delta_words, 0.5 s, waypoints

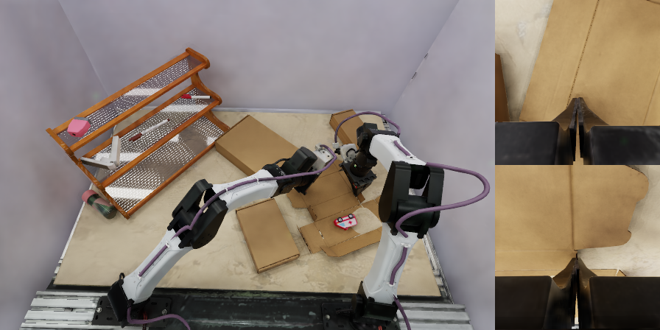R 372 835 462, -1 100 4, 93 0 36, 0. L 211 830 494, 60 65 47, 62 0 -78, 0. Camera 856, 0 83 56, 100 0 0

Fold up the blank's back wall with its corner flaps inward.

R right 4 up 16 near 4 tipaway 19 tipleft 8 close 1 L right 2 down 6 near 8 tipaway 0
